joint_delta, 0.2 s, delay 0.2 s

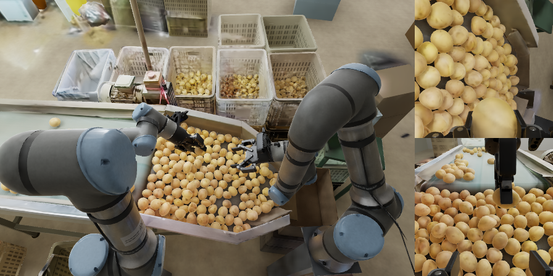R joints -52 -129 -145 61 128 -21, 358 -72 81, 16 89 -42, 98 -18 -1, 78. L joints -92 -103 -127 -47 49 11, 412 59 72, -12 -65 -75, -15 -73 66, 47. Camera -123 36 950, 56 -1 -83, -6 -100 -3

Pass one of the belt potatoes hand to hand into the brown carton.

R500501499500499500501 L429449448661406396460
